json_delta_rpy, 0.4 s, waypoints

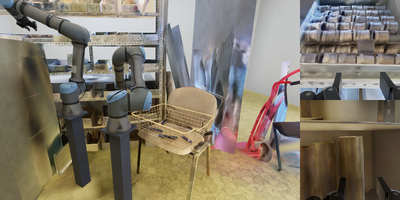R 757 207 236, 61 44 -66, 54 38 75, 40. L 78 757 826, 69 55 -47, 63 -78 0, 50. Camera -669 -865 647, 82 49 -29, 52 -86 0

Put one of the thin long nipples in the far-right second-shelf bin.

{"right": {"position": {"x": 10.0, "y": 5.1, "z": 28.6}, "rotation": {"roll": 9.4, "pitch": -12.3, "yaw": -1.3}, "grip": 0.47}, "left": {"position": {"x": 0.1, "y": 0.0, "z": -0.1}}}
